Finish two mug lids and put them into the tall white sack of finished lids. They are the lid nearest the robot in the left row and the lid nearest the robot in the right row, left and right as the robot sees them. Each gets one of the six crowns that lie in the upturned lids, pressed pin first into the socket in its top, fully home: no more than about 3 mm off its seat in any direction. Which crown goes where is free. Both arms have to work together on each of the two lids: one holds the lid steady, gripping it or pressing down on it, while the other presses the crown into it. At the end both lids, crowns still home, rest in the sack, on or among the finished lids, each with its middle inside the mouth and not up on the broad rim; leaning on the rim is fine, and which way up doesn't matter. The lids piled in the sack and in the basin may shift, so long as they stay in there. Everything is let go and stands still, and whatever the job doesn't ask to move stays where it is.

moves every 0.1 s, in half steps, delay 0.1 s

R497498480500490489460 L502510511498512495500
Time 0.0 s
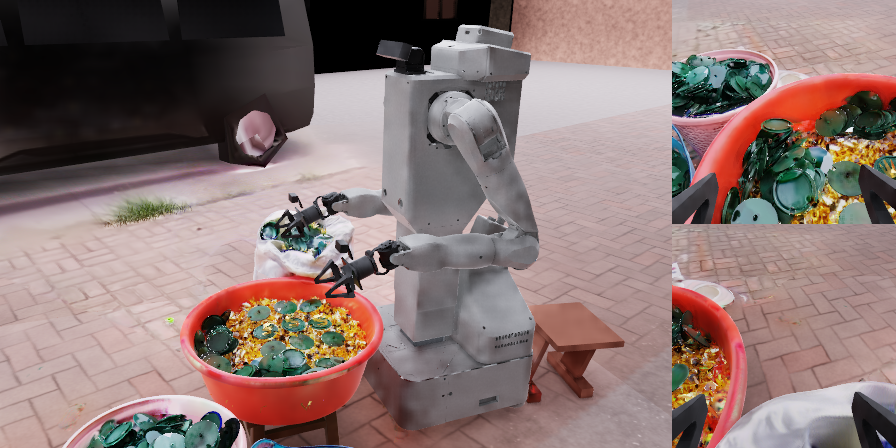C520 R454683734413537468465500594089e604672782 L494680615412533467466503594089e643672672

R494500459499482474460 L504516523496524492500
R486492446498478471460 L508522524495528490500
R480480444496478475472 L509526522494528487500
R485486443497476473488 L508526524494528487500
R485490443497478473500 L507524526495528490500
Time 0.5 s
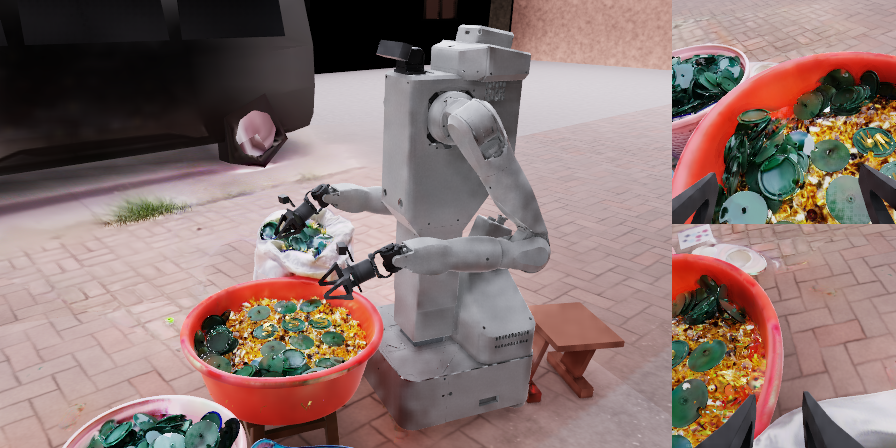C520 R453683723430555454452511587027e592676784 L495684620409539484486508599089e648671662

R483490443499478474500 L507526526495528490500
R485498441500478472500 L508528524493528489500
R488506438504474465500e262430709 L508526524493530489500
R489514426506468453500e224410697 L507526522493528489500
R489516409510464444500e191394670 L507528522495528490500
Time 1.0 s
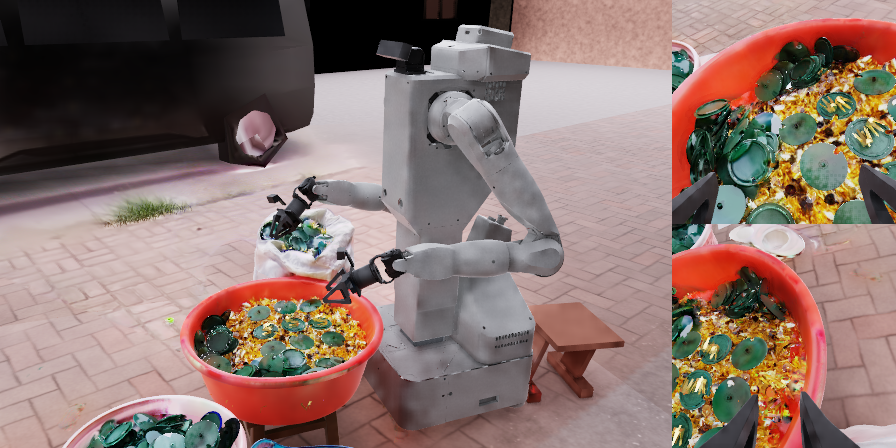C520 R452680711445561443443522579026e571676795 L497692628412548505511511599089e652667646

R486518399512460438500e167376642 L504526523495528492500
R486528399520462435500e165368608 L504524518495526492500
R484536398525464432500e167360572 L503522516494524493500
R483538413526468435500e185352558 L500516511495518496500
R486548410532474435500e203362521 L502516511496518494500
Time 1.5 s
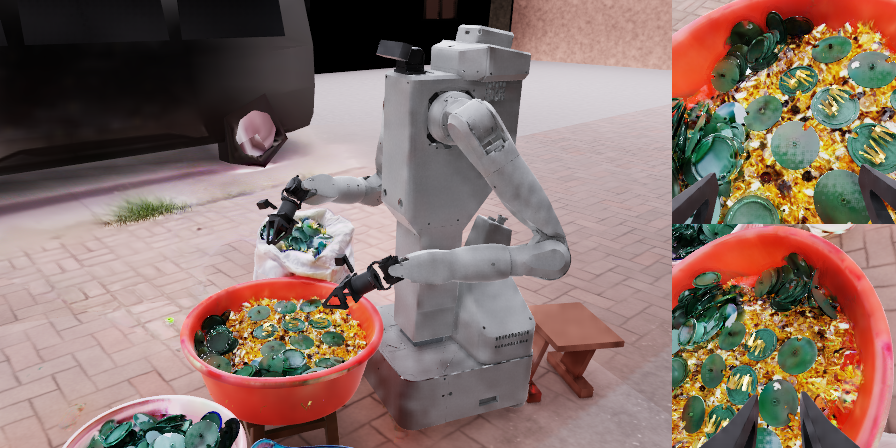C520 R452680696463566435436533569026e545671807 L499699634419555521532512594089e651664633

R486556405538480437500e219372489 L503518514496520494500
R484560403542484439500e237382457 L503518514496520494500
R486570397546494444500e259396431 L500520511496518494500
R490578392552502451500e281408407 L502522513496520494500
R494584389556508459500e299418386 L502524513496520494500
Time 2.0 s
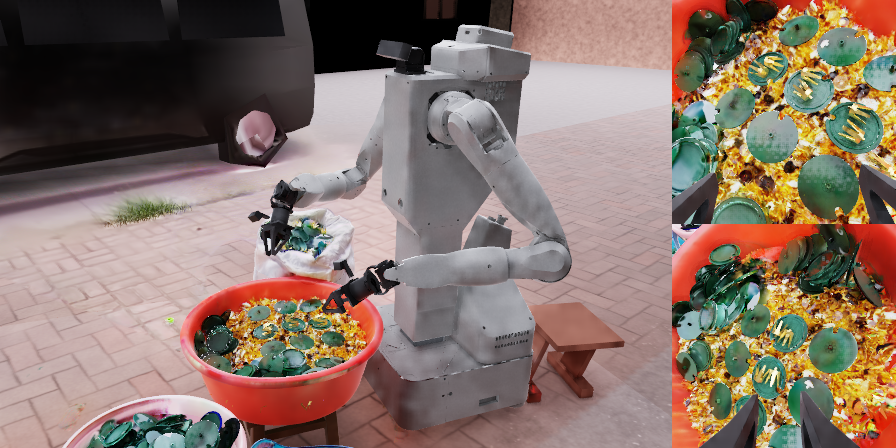C520 R453683682481574435436541565026e523664806 L500704638427560531547512587089e649663624

R496596388557514466500e322430375 L503526510496518494500
R496604388556520474500e345440365 L502528511496518494500
R500608389556524482500e351434360 L502530511496520494500
R502614396550526491500e370440367 L502536511496520494500
R499620410547528500500e386442375 L500540506495518496500
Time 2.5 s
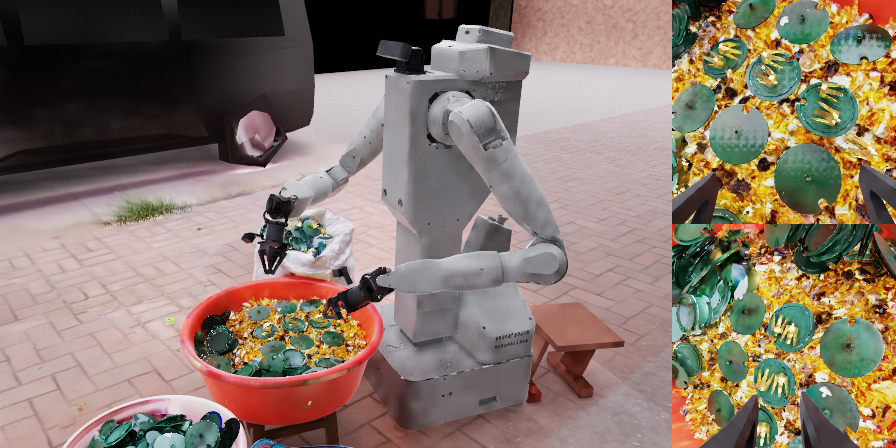C520 R454696668489586450446537575026e504657794 L502714644438566543564511576089e644662617

R493616427542530509500e403448386 L502540507497516497500
R490592445533526510500e423454408 L501524504499510497500
R487574461523522513500e448468428 L498520499499506497500
R482552474513516516500e469480450 L500522500
R485528484504508512500 L500522500498506499500
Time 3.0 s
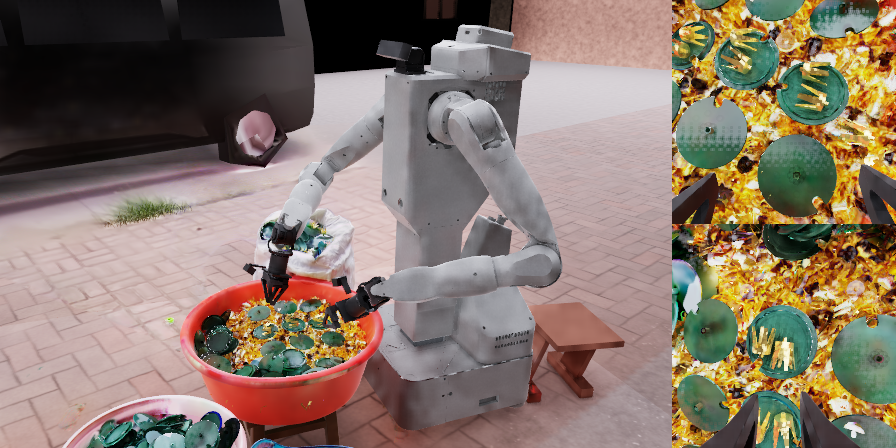C520 R454716658478593471458518589026e491651779 L503722645444569547571510570089e640662614

R487514489499506508500 L500518500
R500520494 L499516502
R506522496501504503500e489490490 L496510499
R509522493e485488488 L498508499500502500500
R505514491501500503500 L497506501
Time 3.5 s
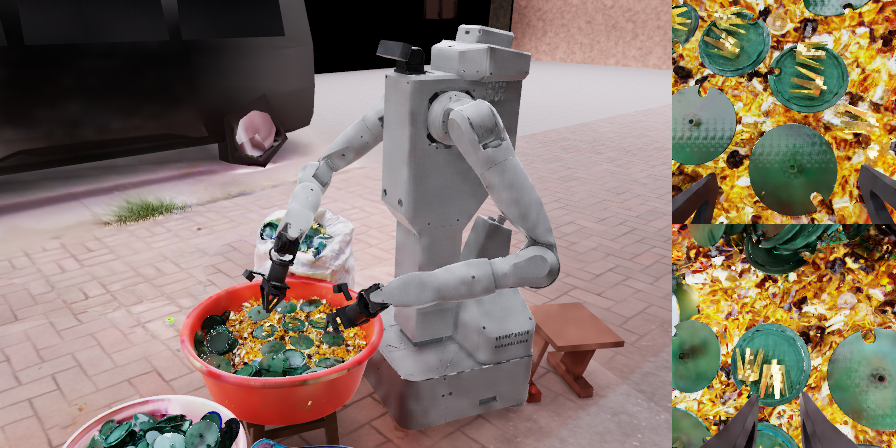C520 R453722658471592474462514591026e489650776 L504728645446570547573509568089e639662614

R487502489500504506500 L497508501500504500500
R493506489501504504500 L499508502
R504506489e490490488
R507504492e488488491 L496498501
R500498494 L496496501
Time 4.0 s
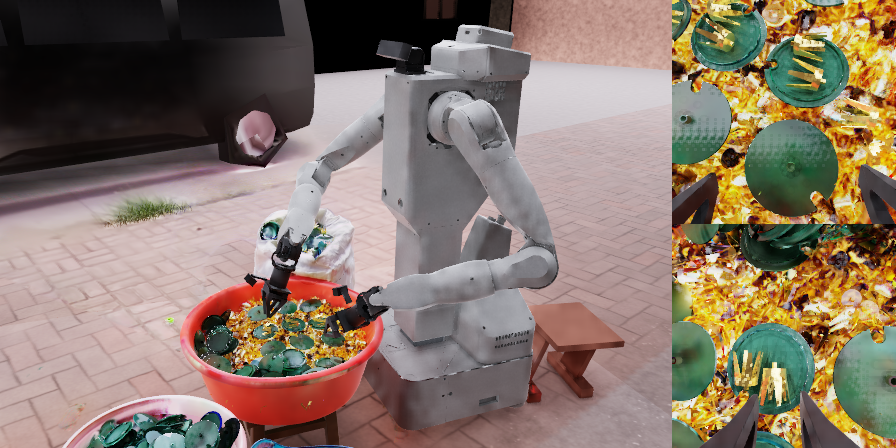C520 R453724657469592475463512592026e488649774 L504730645447570548574509567089e638663614

R492492493 L496496501
R498496495 L497496501
R501500496 L498496499
R501500496
R501500496
hold
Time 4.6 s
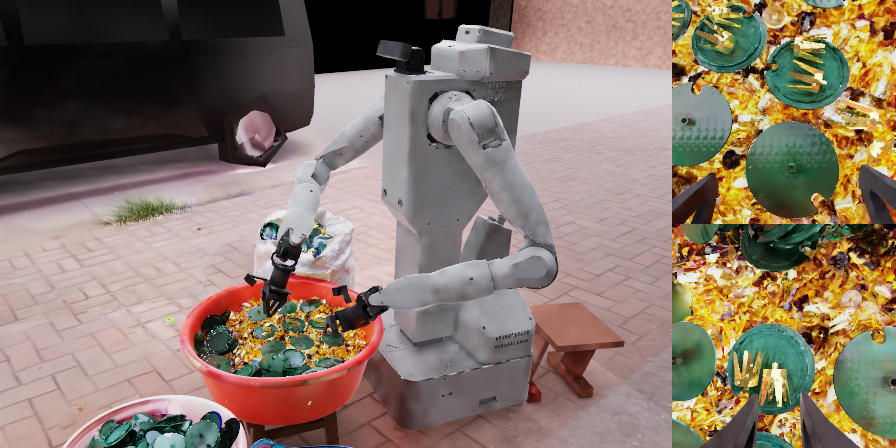C520 R452724657468592475463512592026e487649774 L504730645447570548574509567089e637663614

hold
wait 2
R499508497499500502500 L495510509
R498514495499498504500 L489520517499500497500
R499522496 L488528515
R505528498 L491524507
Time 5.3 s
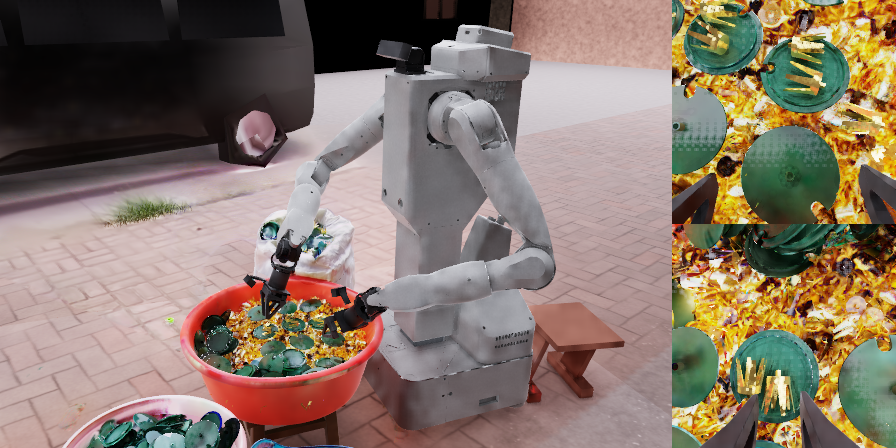C520 R451725656467591474462513592026e487649773 L503732648448570549574509566089e636664614

R503524499e491492490 L496522499
R503514499e486486493 L496514499
R502510501 L496512499
R489502494 L497514501
R493508495 L497516501
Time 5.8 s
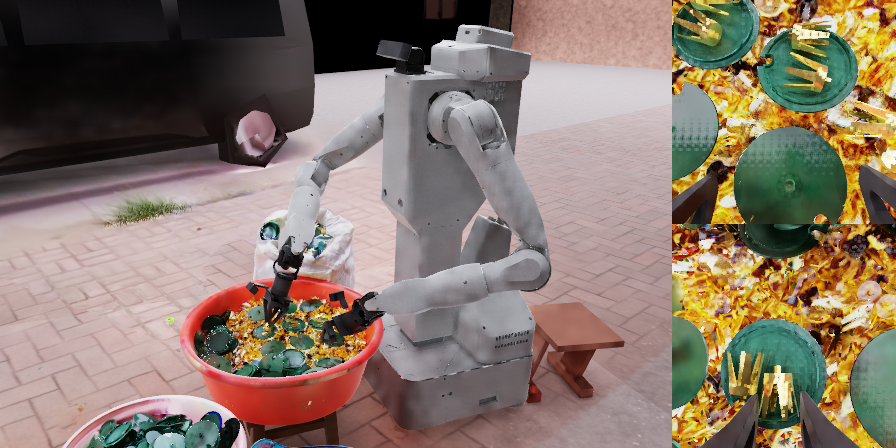C520 R452730655468591474462512592026e486648771 L502736648448571548574509566089e634665616

R501516498e493492491 L497516501
R503516499e490490492 L496514501
R500506500 L496508501
R496498501
hold
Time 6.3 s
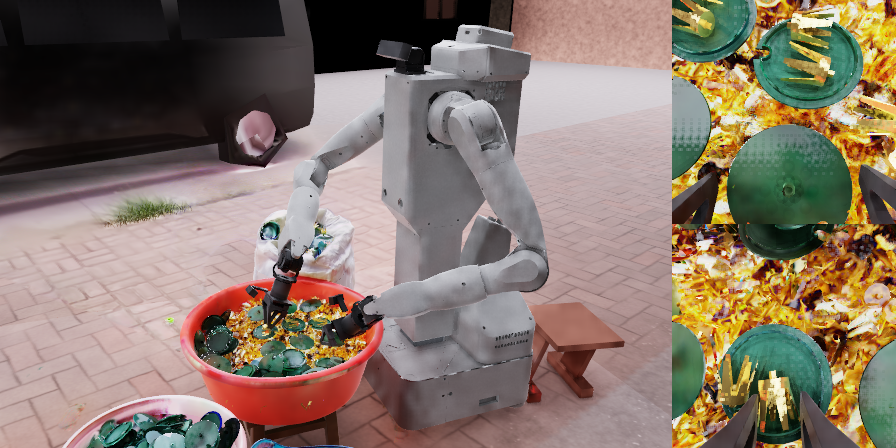C520 R452733655467591474462513592026e485647770 L502738648449571549574509566089e633666617

hold
hold
R499500502500502500489 L497502501500498500460
R499500502500502500489 L498502499500498500460
R500500500500500500492 L499502497498500499460
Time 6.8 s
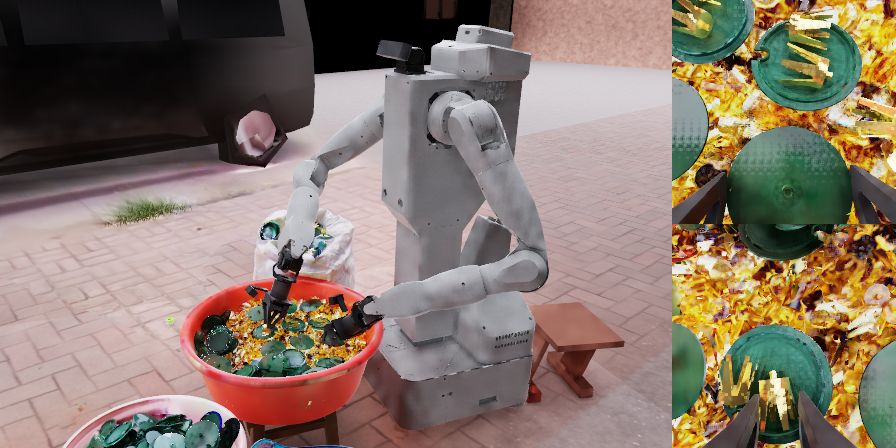C520 R452733655467591474462513592024e485647770 L502739648449571549574508566076e633666617

R499500502500500500492 L499500497498500499460
R502500501500500500492 L499500497498500499460
R500500500
hold
R502458518488504493490 L489462500493496514490
R505416534475508487490 L478422501487494529490
R502398552470510483490 L474408514488498534490
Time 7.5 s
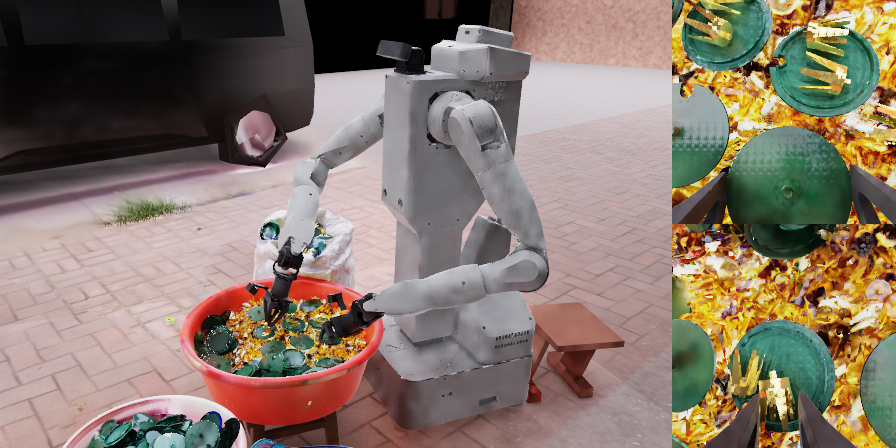C520 R454728655470590469464519591023e485646774 L498734647442569543571517568076e634666618

R503406563470512483490 L474426518486498531490
R517418559470510483490 L469438514485496531490
R528432557471510481490 L464438517486498531490
R542440549471508479490 L458438521488498532490
R539440546471510481490 L456442520488496534490
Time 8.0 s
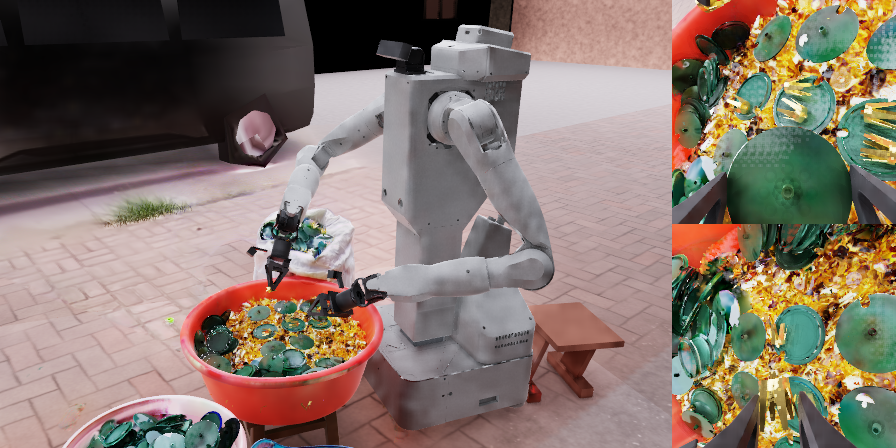C520 R457703665480582446478549584023e487640799 L488716648421553531558548566076e637666621

R538440542468510482490e557508583 L453446519486496533490
R538446542471510481490e565514579 L452448521486498531490
R550452537468510478490e569516574 L448446515486498533490
R560456535467508475490e568512572 L447448512486496533490
R551474517467510475490 L447454512486496533490
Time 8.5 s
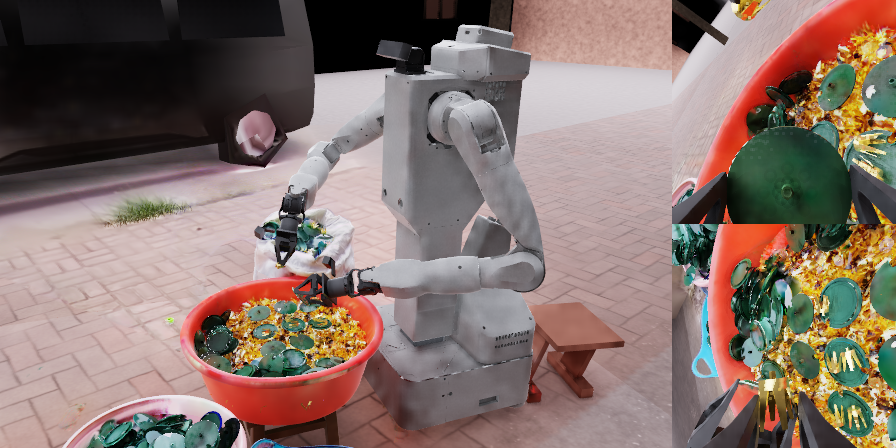C520 R462688671485568429492571570023e497640815 L477703652408531522538570561076e634670626

R537490497470510478490 L451458516487496529490
R526506493483506488490e546538502 L469474510492498516490
R515510478493502495490e542552477 L478482507496500511490
R515512465495500496490 L483486505496500511490
R528520459496498494490 L486490503495500507490
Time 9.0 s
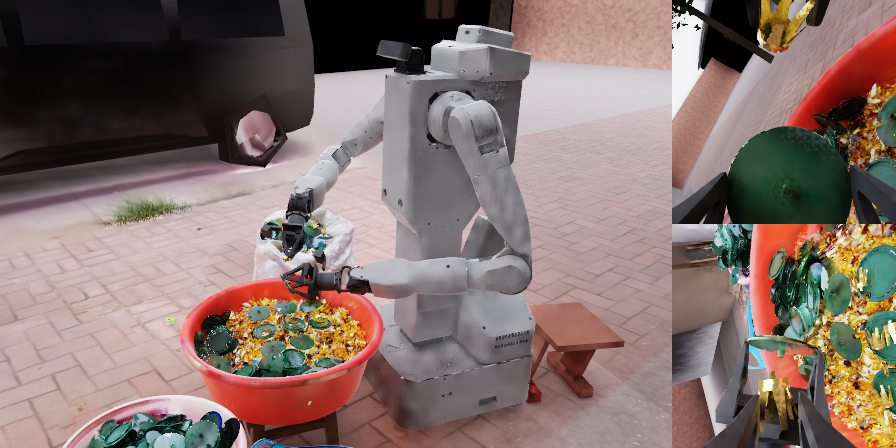C520 R469682670488553416505585553023e508646820 L466694654402510515517583554076e627674631

R518514468e531544467 L487490506496500505490
R504506476498502499490e537546469 L489490507496500505490
R512508479 L490494503499502504490
R521516482498498495490 L493496502499502504490
R509510486e529530479 L495496502
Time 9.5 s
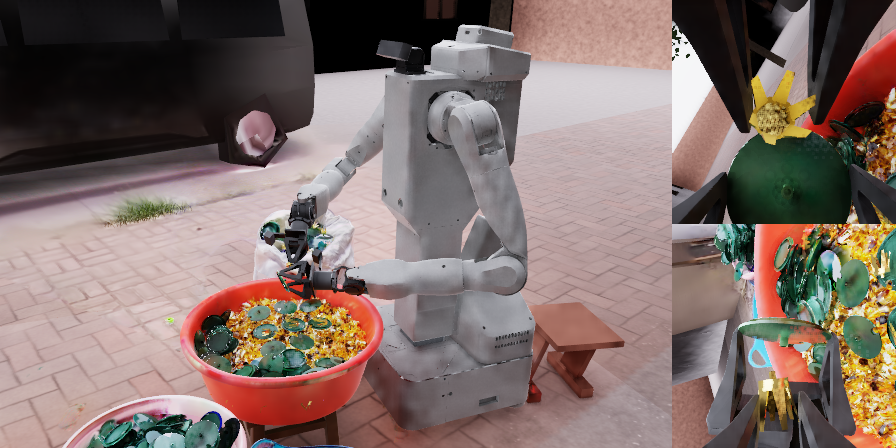C520 R472685664489552415507586551023e514655812 L463692655401504514511585551076e624675632

R501504485e535536474 L493496506497500503490
R509508480 L493496506
R521514484 L497498503
R506506496e519514490
Re517512494
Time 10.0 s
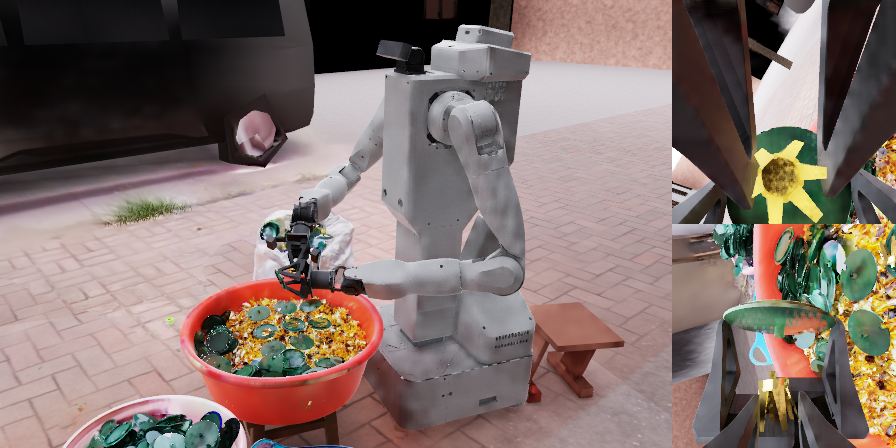C520 R473686661490551415508586550023e518660808 L462691655401502513508586550076e623675633

hold
R511508498
R507506498
hold
hold
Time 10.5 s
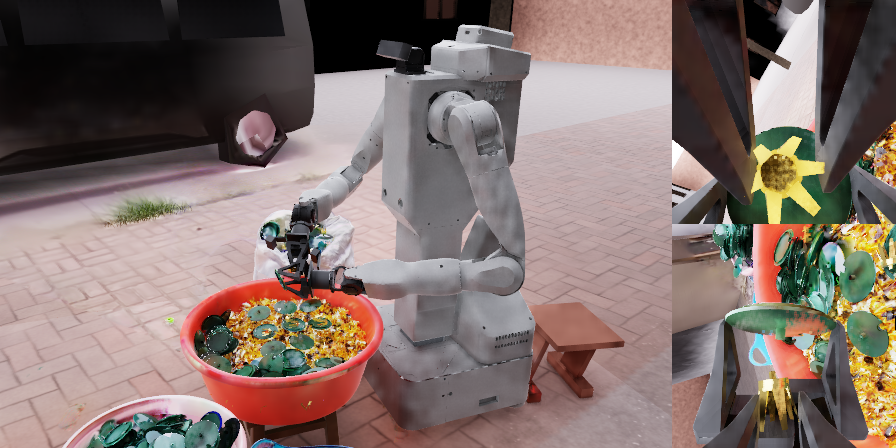C520 R473686661490551415508586550023e520662807 L462691656401502514509586550076e623675633

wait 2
R503502497503504491490
R507506492508508484490
R509504486509510482490e529532462
R510502484509510482490e535536455
R512500485503506486490
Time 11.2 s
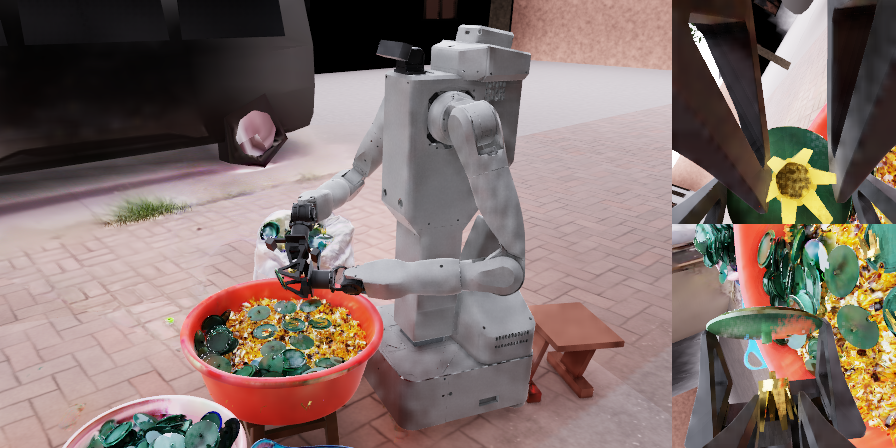C520 R473687660490558419519581555023e522664804 L462691656401502514509586550076e623675633

R513504488500500494490
hold
R495502502e511508493
Re511506493
hold
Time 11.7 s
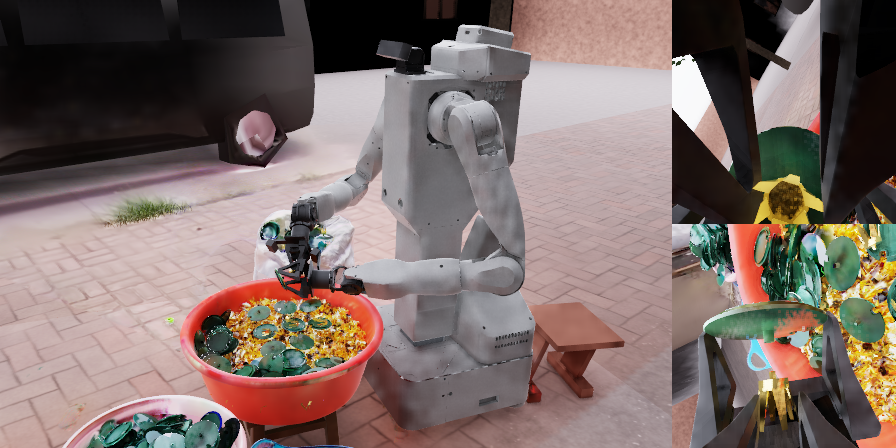C520 R474687659491558419523580555023e525668800 L462691656401502514509586550076e623675633

R508502496
hold
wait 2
R501500498
R501500496
R494502493
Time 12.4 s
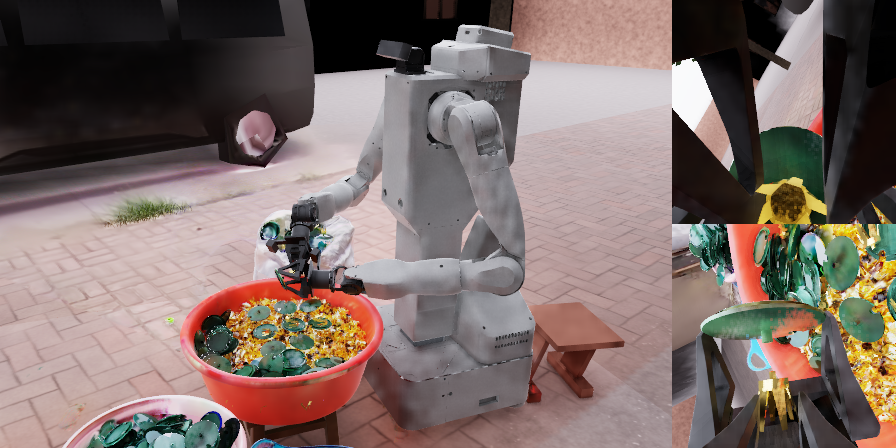C520 R474688658491558419523580555023e526668799 L462691656401502514509586550076e623675633

R486506493501502503490e515514478
R482508491503504503490e518518473
R481504487499506502490
R476512489
R473512492
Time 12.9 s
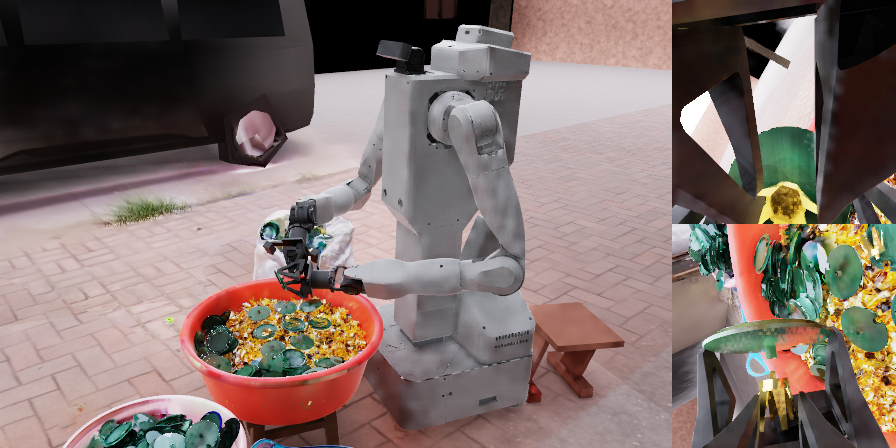C520 R472689656489559420523580556023e528671794 L462691655401503513509586550076e623675633

R475514493
R479508494e506510477 L499494502
R481506499e511508483 L500494506
R485504501 L500496506
R490508505 L502498507
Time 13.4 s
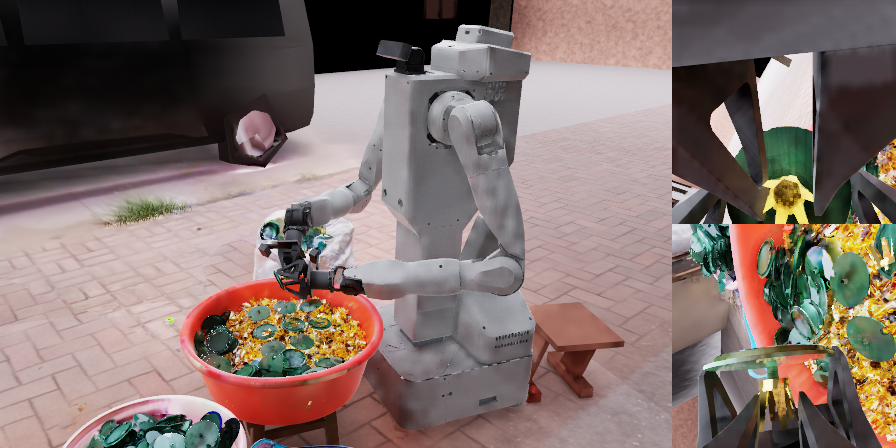C520 R469689654490559420522580556023e528672791 L461691654401503512509586550076e623675633

R490508505 L502500507
R495506509 L502500507
R498502510 L502498507
R505500510 L500498506
R505498508
R509498505
R509498503e515506499
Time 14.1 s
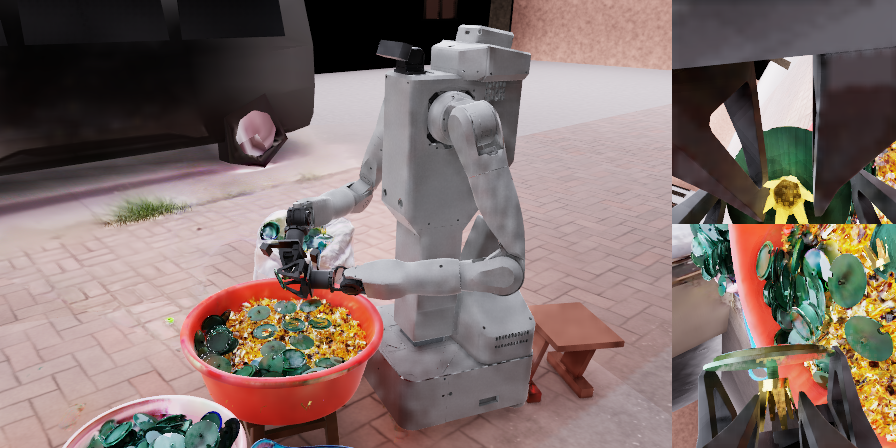C520 R469689655489559420523580555023e529672791 L462690655401503514509586550076e623675632

R508498503e514506497 L499502496
R506502502 L498502493
R504502499 L500504489
R504500499 L499502491
R504500499 L498502493
R504500499 L500502494
L499502496
L499502496
L499502496
L499502496
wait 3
R500500500500500500518
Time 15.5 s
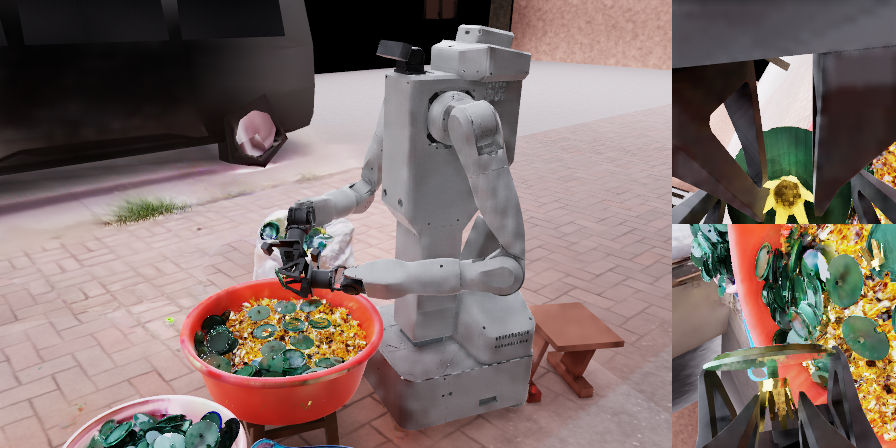C520 R469689656488559420523580555023e531673792 L462691656401502514509586550076e623675633

R499500502500500500518
R500500500500500500512
L502502507
L501500504
R498498499
R495482526
R494468551501500503500
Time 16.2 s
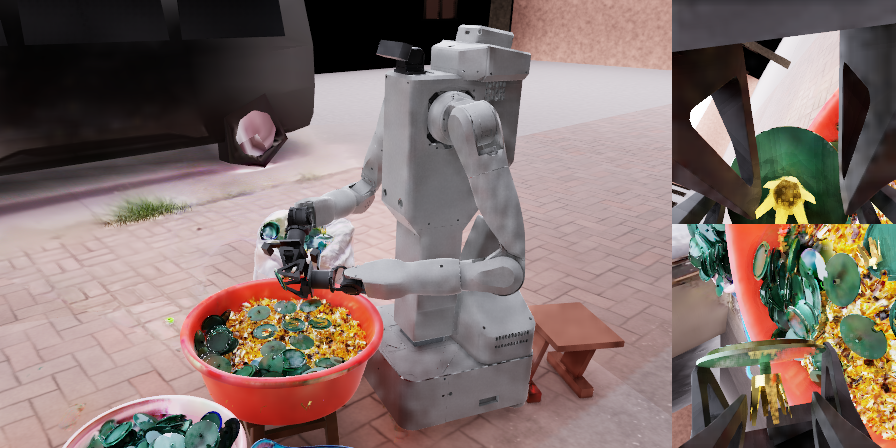C520 R470690656489559420524580556039e531672793 L462691655401503513509586550076e623675633

R489464566
R481474570505498504500 L504490523498506493490
R478480566504496506500 L508482543497512484490
R474480565504496506500 L508472554496514482490
R466484564504498506500e493478542 L506472547496512482490
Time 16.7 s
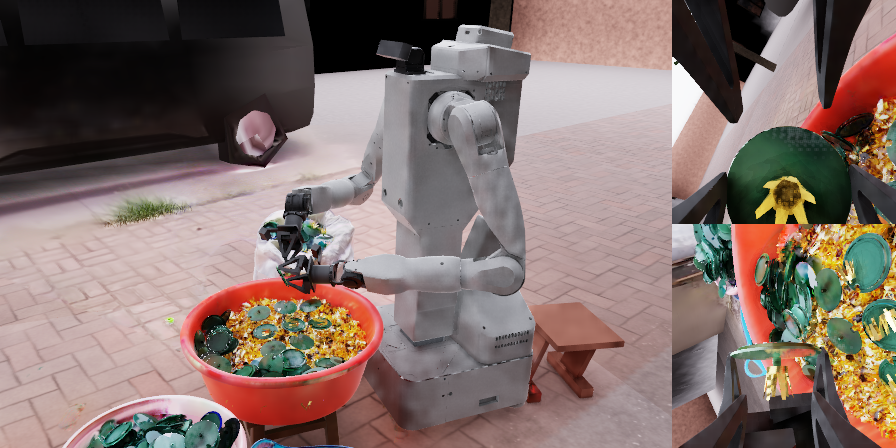C520 R466682671488560421520579557039e530668804 L463689662402511519519585548076e623675632

R462486563506496507500e492478540 L505472544494512481490
R465490560506496507500 L505472544496512482490
R462492558506496507500 L504472546496514482490
R455494560506496507500 L504474546496514482490
R452492557505496508500 L505472544496512482490
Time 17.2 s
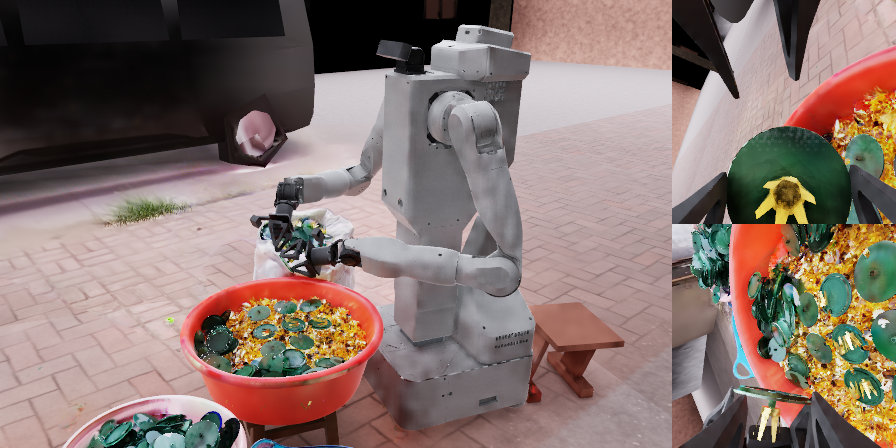C520 R457678685487563423514578561039e527662813 L465685674410530530541581541076e619675628

R450496556505496508500 L504474546496512482490
R445496557505496508500 L505476551496512482490
R444496554505498508500 L504476548496512482490
R444494554505498508500 L504476548496512482490
R442496553505496508500 L502476552496512482490
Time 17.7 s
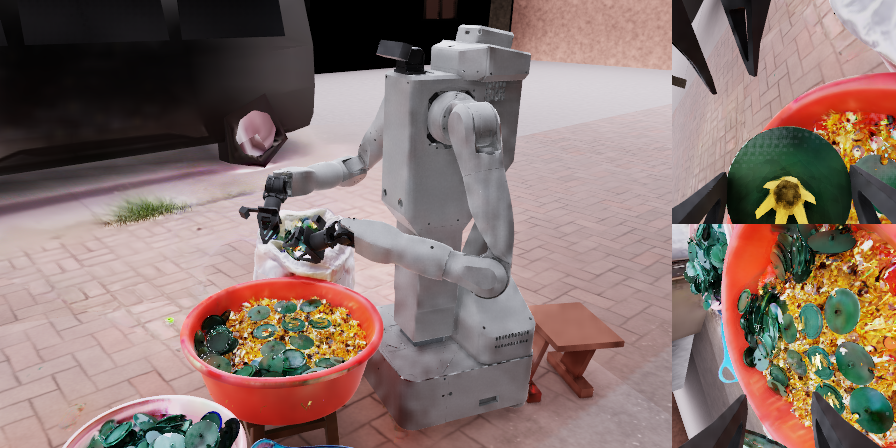C520 R446677698486565425506576565039e523655821 L468682687421548539560573532076e611675626

R443498552505496508500 L502476552497512484490
R438498552507496511500 L502478554497512484490
R441498551507496511500 L504482555496512482490
R441500551505496508500 L504482555496512482490
R439500550505496508500 L502484554496512482490
